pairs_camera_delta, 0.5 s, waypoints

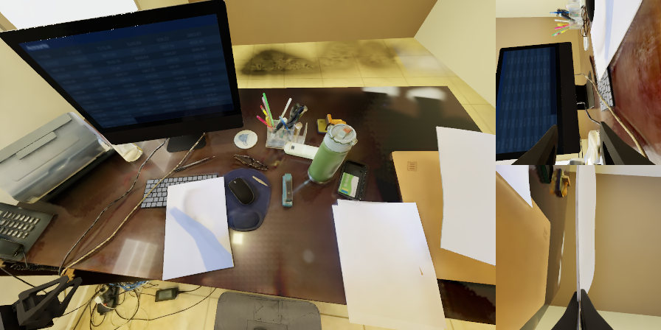R 616 222 332, -33 -75 57, -16 -55 -82, 2. L -436 287 427, 67 -61 42, 1 57 82, 35. Camera 586, -8 -51 -85

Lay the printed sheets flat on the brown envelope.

R: position x=+48 y=+34 z=+18 rotation rx=-7.0 ry=-0.7 rz=+0.1 grip=-2 | L: position x=+0 y=+0 z=+0 grip=+1
